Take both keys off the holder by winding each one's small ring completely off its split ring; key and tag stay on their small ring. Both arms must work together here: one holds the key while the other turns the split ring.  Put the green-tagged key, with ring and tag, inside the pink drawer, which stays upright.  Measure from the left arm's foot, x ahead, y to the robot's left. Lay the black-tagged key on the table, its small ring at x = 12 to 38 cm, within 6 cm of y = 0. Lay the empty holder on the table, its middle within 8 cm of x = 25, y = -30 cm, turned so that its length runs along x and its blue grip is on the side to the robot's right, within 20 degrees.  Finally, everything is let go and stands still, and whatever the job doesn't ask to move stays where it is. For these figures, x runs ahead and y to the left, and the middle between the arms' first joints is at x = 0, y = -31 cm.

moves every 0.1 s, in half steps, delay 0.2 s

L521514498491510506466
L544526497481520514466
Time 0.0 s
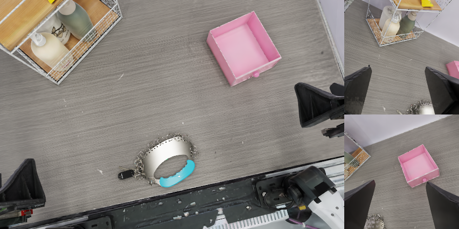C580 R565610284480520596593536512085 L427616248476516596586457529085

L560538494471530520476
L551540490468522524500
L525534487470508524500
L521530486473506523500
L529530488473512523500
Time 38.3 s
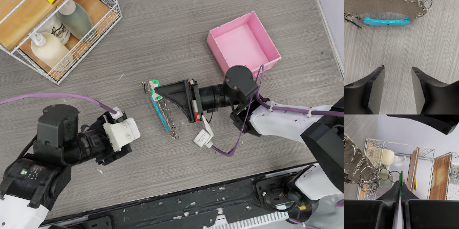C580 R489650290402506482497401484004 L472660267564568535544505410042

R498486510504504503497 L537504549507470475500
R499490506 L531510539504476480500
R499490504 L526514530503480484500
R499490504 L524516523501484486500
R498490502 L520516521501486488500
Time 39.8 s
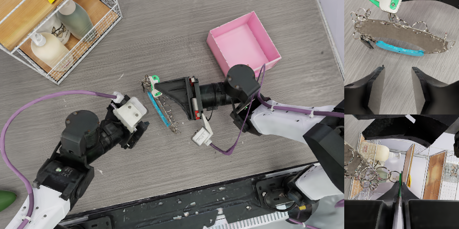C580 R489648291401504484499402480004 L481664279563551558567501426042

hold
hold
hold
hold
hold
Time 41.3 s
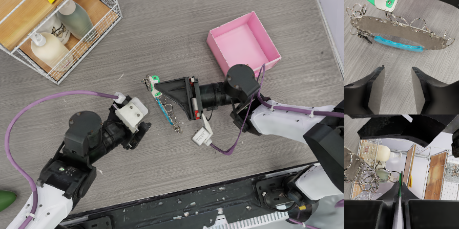C580 R489648292401505484498402481004 L482665279564551558568499426042

hold
hold
hold
hold
hold
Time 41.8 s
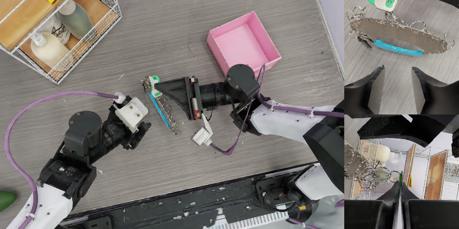C580 R489648292401505484498402481004 L482665279564551558568499426042

hold
hold
hold
hold
hold
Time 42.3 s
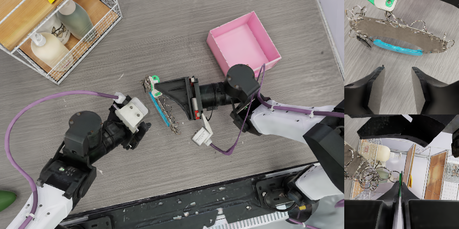C580 R489648292401505484498402481004 L482665279563552558568499426042

hold
hold
hold
hold
hold
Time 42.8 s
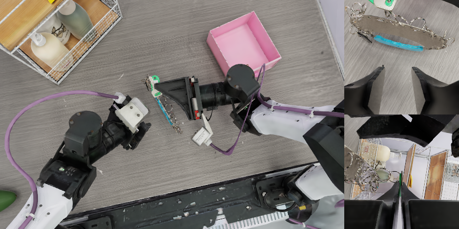C580 R489648292401505484498402481004 L482665279563552557568499426042

hold
hold
hold
hold
hold
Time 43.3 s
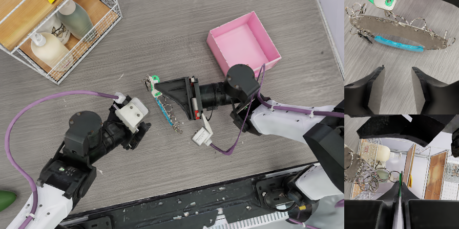C580 R489648292401505484498402481004 L482665279563552557568499426042

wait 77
R502504500 L487492483500496500472
R502508500 L476486466500492500472
R506512501 L466480450500488498480
R507512504 L458484436500484498500
R519508508 L453500431494482501500
R529506510 L453514433487482501500
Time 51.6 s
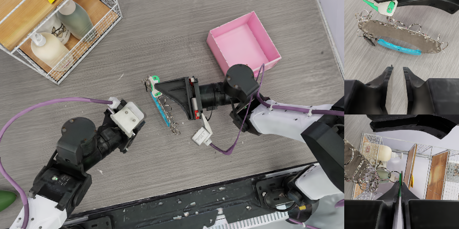C580 R489649292401505485498402482004 L480659276563548561569502428014

R540508515 L456520436485482501500
R546510516 L458524438485482501500
R540518515 L461528443485482501500
R534522513500492500497 L466528450485482501500
R521522515500492500497 L472534459485482501500
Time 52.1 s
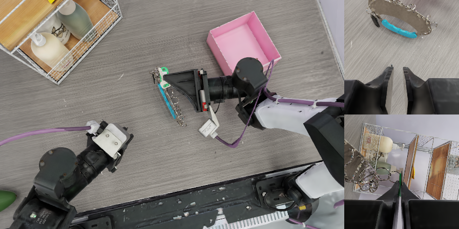C580 R495650298401504488498402481004 L473654267559544568575503434014

R512518519502492500497 L476538466485480503500
R492506519502492500497 L483540476485484503500
R478504516502492500497 L485538483485488503500
R467506511498494500497 L486538489487490501500
R458510507496494497497 L488536489489492502500
